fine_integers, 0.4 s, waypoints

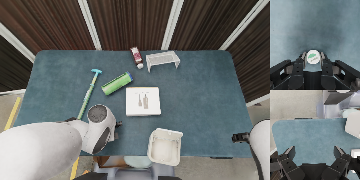R 279 -413 312, 0 0 -100, 0 100 0, 85. L 343 125 23, 0 0 -100, -19 98 0, 28. Camera 223 -17 863, 39 2 -92, 4 -100 -1
27860,-41254,31221,65,31384,9,8463,34287,12528,2348,2999,-31259,18,2770

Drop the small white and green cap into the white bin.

27784,-41461,31325,86,31413,-74,8493,31512,6182,14743,2319,-31373,-30,0
